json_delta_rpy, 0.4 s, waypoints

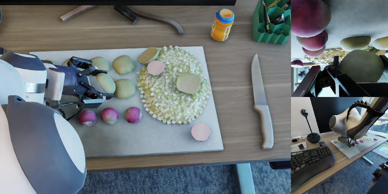R 699 37 60, 28 -79 -54, 96 27 10, 69. Camera 152 -2 861, 54 -7 -84, -3 -100 6

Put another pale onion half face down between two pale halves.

{"arm": {"position": {"x": 16.3, "y": 5.2, "z": -20.1}, "rotation": {"roll": 0.2, "pitch": -4.0, "yaw": -1.4}, "grip": 0.33}}
